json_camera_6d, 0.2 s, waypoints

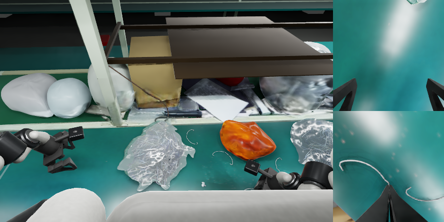R 349 300 631, -21 56 80, 59 -58 56, 0. L -347 170 607, 28 57 77, 43 65 -63, 89. Base. Camera 672, 0 -70 -71
{"right": {"position": [0.349, 0.300, 0.631], "rotation": [-0.778, -0.594, 0.207, 0.591, -0.577, 0.563], "gripper": 0.000}, "left": {"position": [-0.347, 0.170, 0.607], "rotation": [0.859, -0.509, 0.065, 0.430, 0.646, -0.630], "gripper": 0.089}, "base": [0.000, 0.000, 0.000]}

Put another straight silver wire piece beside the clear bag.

{"right": {"position": [0.344, 0.298, 0.622], "rotation": [-0.775, -0.597, 0.208, 0.590, -0.565, 0.576], "gripper": 0.000}, "left": {"position": [-0.347, 0.170, 0.607], "rotation": [0.857, -0.510, 0.066, 0.432, 0.644, -0.631], "gripper": 0.089}, "base": [0.000, 0.000, 0.000]}
